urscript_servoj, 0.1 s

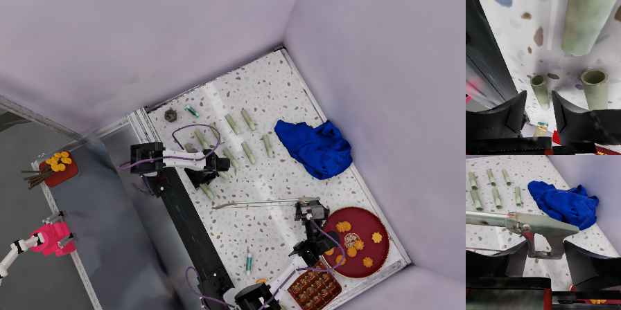R joints 2 108 74 3 -54 -33, 479 -162 159, 47 83 -30, 88 -46 10, 71. L joints -30 96 52 -62 12 -118, 155 140 26, -34 -4 -94, 94 -2 -34, 50. Camera 219 -13 1434, 9 13 -99, 84 -54 0
servoj([0.0322, 1.8891, 1.2844, 0.0568, -0.9492, -0.5721]) # right
rq_move(51) # right
servoj([-0.5158, 1.6723, 0.9009, -1.0813, 0.2024, -2.0528]) # left
rq_move(111) # left

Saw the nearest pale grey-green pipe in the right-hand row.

servoj([0.0405, 1.8667, 1.2538, 0.2668, -1.0730, -0.4797]) # right
rq_move(169) # right
